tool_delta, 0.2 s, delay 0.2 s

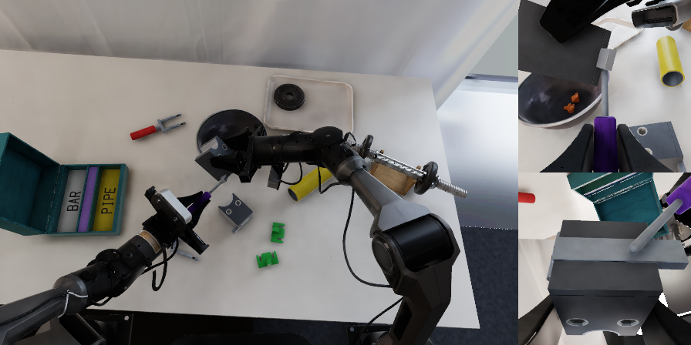R -50 653 347, -95 32 8, -19 -34 -92, 52. L -92 701 258, 58 38 72, 70 22 -68, 16. Camera 867, 4 91 42, 100 -5 0

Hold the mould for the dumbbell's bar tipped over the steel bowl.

R503498499501501499459 L484532475502506497484
